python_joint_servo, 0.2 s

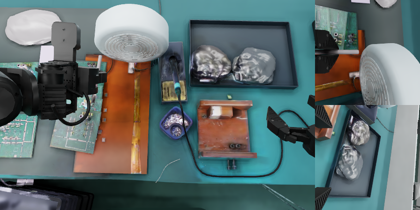R joints 5 -15 -20 -139 11 74 49, 476 -333 120, 77 23 -60, 28 -96 -1, 108. L joints -111 47 -123 -106 142 20 49, 544 159 114, 44 -4 -90, -9 -100 0, 10. Camera 273 -3 753, 28 0 -96, 1 -100 1
right.servo_j([0.088, -0.254, -0.355, -2.431, 0.185, 1.298, 0.849])
right.gripper.move(0.108)
left.servo_j([-1.943, 0.823, -2.152, -1.846, 2.470, 0.351, 0.852])
left.gripper.move(0.010)

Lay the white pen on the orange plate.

left.servo_j([-1.922, 0.816, -2.158, -1.863, 2.443, 0.335, 0.840])
left.gripper.move(0.000)
